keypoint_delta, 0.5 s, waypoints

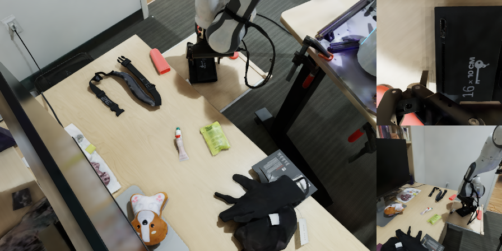R 63 886 710, 0 100 0, -100 0 -7, 88. Camera 832, 0 89 45, 100 0 0

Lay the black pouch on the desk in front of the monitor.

R500500501460500498540500503
